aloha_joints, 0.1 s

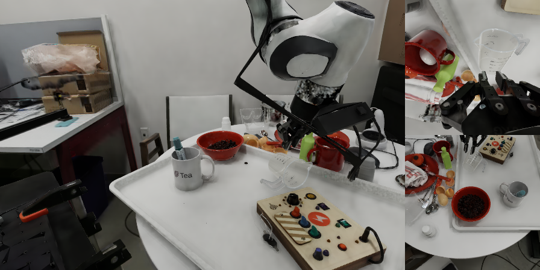R joints -21 52 11 -91 27 146 -109, 700 -81 111, 18 36 -92, -95 32 -6, 21. Camera 155 -369 396, 59 71 -39, 75 -66 -7
[-0.368, 0.916, 0.192, -1.592, 0.466, 2.540, -1.894, 0.25]

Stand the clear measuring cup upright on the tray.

[-0.370, 0.908, 0.183, -1.604, 0.469, 2.518, -1.856, 0.74]
